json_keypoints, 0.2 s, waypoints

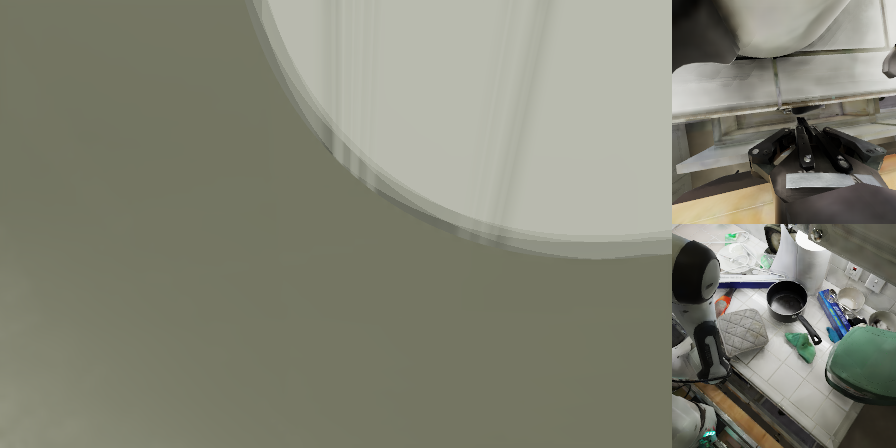R 199 92 -82, 33 -14 -93, -12 -99 10, 0. Camera -1058 1280 964, 31 -78 -54, -93 -37 0
{"arm": {"points": [158.9, 108.1, 29.5, 200.2, 101.7, -83.4, 197.9, 81.9, -81.4]}}

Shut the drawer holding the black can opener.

{"arm": {"points": [154.2, 105.2, 45.3, 182.7, 96.9, -71.4, 181.7, 77.1, -68.5]}}
